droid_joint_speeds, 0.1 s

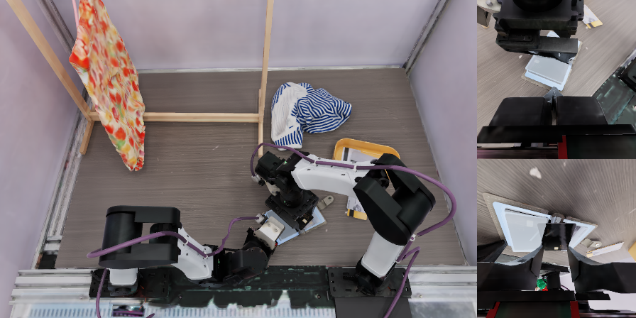R joints 46 99 55 -49 7 1, 173 -149 25, 5 -11 -99, 71 -70 11, 53. L joints -88 106 30 44 -40 -24, 112 -67 19, 66 -62 -42, -67 -74 5, 0. Camera -172 0 960, 50 2 -87, 0 -100 -3

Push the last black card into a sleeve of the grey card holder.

[0.00, 0.00, 0.00, 0.00, 0.00, 0.00, 0.43, 0.00, 0.00, 0.00, 0.00, 0.00, 0.00, 1.00]
